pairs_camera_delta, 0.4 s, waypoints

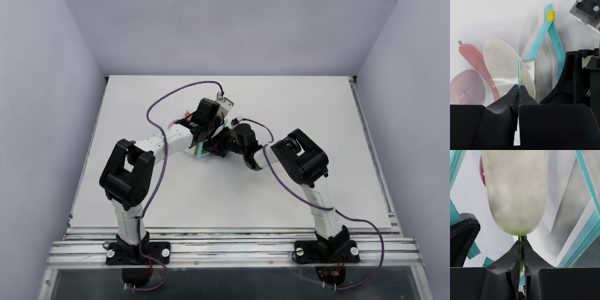R -83 -20 1079, -84 -24 49, 28 58 76, 4. L -68 -80 1055, 16 -25 96, 82 57 1, 1. Camera 967, 0 -50 -86

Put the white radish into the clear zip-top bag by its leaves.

R: position x=-14 y=-19 z=+7 rotation rx=+2.5 ry=+4.6 rz=+6.1 grip=-4 | L: position x=+1 y=-3 z=-1 rotation rx=+0.5 ry=+0.7 rz=-0.3 grip=-1
